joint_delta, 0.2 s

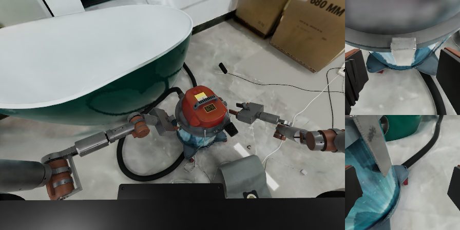R joints -67 68 100 -4 112 60 -131, 709 -403 298, 61 63 -48, 67 -74 -11, 72. L joints -102 -97 138 -68 -11 40 8, 572 -16 356, 28 -60 -75, -90 -43 0, 56. Torso joints 245. Base. Camera 155 1 1171, 50 -1 -86, -1 -100 1

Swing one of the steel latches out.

R504500499494501498509500 L495502514500503499476501 T494 B500500500
